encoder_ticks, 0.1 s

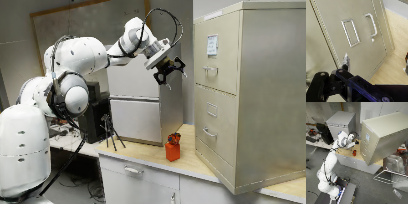R joints -2 8 2 -73 -30 102 -25, 665 -130 476, 35 -47 -81, -32 76 -57, 83. Camera -177 -528 627, 81 53 -25, 53 -84 -6
2024,2136,2069,1215,1704,3209,1769,83

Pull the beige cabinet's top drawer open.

1997,2112,2055,1236,1696,3278,1594,83
